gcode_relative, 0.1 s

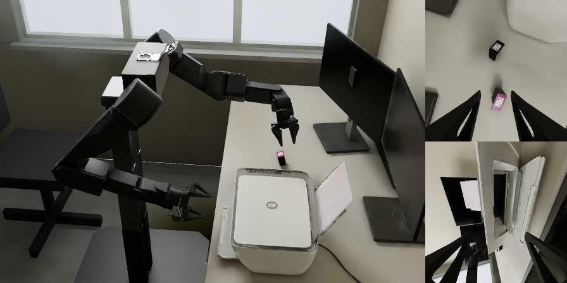R 330 -225 129, 97 -3 -24, -24 0 -97, 98. L 638 200 130, 21 -47 -86, -93 -38 -2, 54. Base. Camera 468 -1539 1310, -7 82 -56, 100 8 0

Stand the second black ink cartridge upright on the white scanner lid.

T1 G91 G1 X0.0 Y0.0 Z0.0 A0.0 B0.0 C0.0 S99.6
T2 G91 G1 X-1.9 Y6.6 Z-3.9 A0.3 B0.3 C-0.1 S64.1
